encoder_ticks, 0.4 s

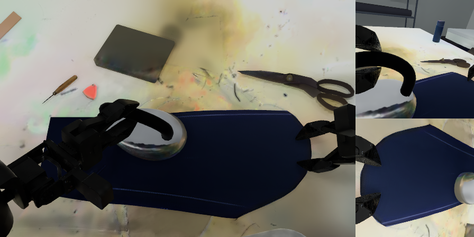R joints -9 -46 17 -114 2 28 77, 380 -160 10, 2 65 -76, 100 -2 1, 51. L joints -41 97 -69 -137 -5 8 -1, 429 199 145, 68 -57 -47, -48 14 -87, 29. Camera 157 -3 849, 34 14 -93, 4 -99 -14
1941,1525,2244,747,2070,2364,2919,51,1577,3153,1268,484,1990,2134,2032,29

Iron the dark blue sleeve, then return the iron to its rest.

1943,1524,2247,747,2073,2370,2919,50,1051,3244,782,652,1942,1903,1978,0
